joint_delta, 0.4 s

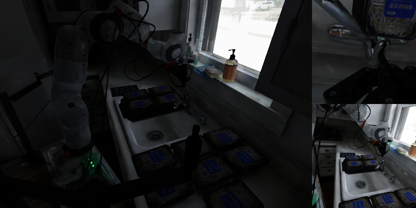R joints -3 17 3 -108 -3 139 10, 686 -9 187, 25 -2 -97, 13 99 1, 0. Camera -92 -675 673, 54 66 -53, 78 -63 0

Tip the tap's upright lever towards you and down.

R501472501439500524503500
